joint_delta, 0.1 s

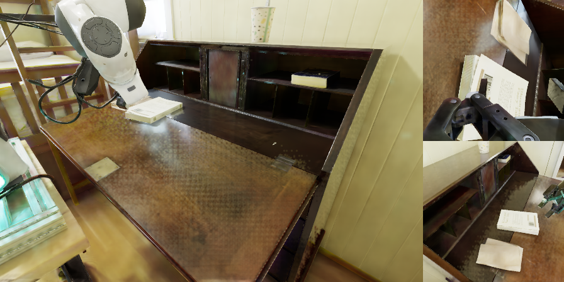R joints -4 -5 -20 -160 82 123 -43, 397 19 93, 44 72 -53, 53 27 80, 68. Camera 67 -669 284, 65 60 -47, 68 -73 0

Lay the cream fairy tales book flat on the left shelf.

R481573475473623450369499
